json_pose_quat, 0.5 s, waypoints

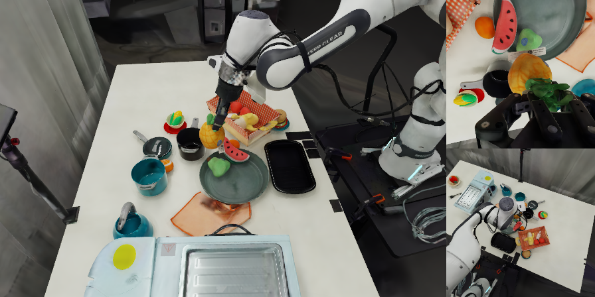R 674 -150 234, 29 2 -96, 33 94 12, 29. Camera 813 492 843, -16 -65 -74, -97 24 0
{"arm": {"position": [0.674, -0.150, 0.234], "rotation": [0.144, 0.174, 0.974, 0.036], "gripper": 0.029}}

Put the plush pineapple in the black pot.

{"arm": {"position": [0.728, -0.227, 0.235], "rotation": [0.097, 0.178, 0.979, -0.005], "gripper": 0.000}}
